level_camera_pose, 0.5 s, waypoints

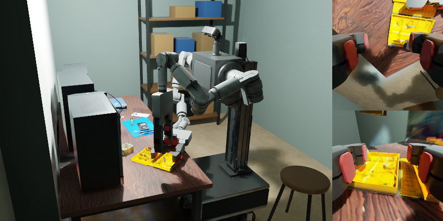R -13 809 1476, -34 9 -94, -94 1 34, 106. L -12 714 1412, 2 99 -14, 42 12 90, 106. Camera 852, 0 34 94, 100 0 0
R497702619466509406406501534106 L497679603502599486542512590106

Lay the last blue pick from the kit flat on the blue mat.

R497702619467509406406500533010
